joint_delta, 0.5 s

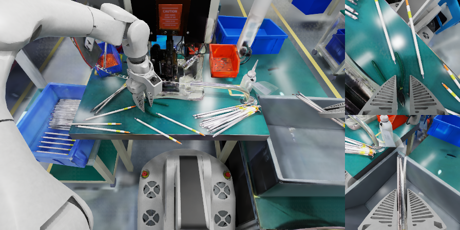R joints -120 -83 50 -92 26 -46 75, 465 -509 76, 43 31 -85, 62 -78 3, 22. L joints -48 26 152 -90 -37 -13 -58, 523 188 39, 0 0 -100, -71 71 0, 30. Camera 23 76 660, 59 0 -81, 0 -100 0

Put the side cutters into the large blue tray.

R502495480527516500482478 L499498502501498498502499
